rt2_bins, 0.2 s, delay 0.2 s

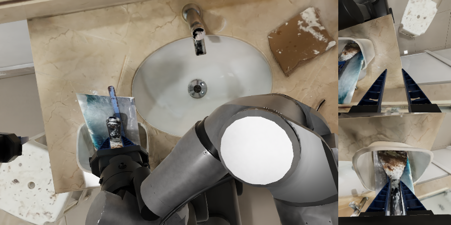R 254 109 131, 38 20 -90, 4 97 23, 27. L 296 322 177, -1 -8 -100, 20 98 -8, 40. Camera 317 -42 831, -2 2 -100, -15 -99 -2

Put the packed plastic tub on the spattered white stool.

0 128 128 128 128 128 128 139 128 128 128 128 128 128 153
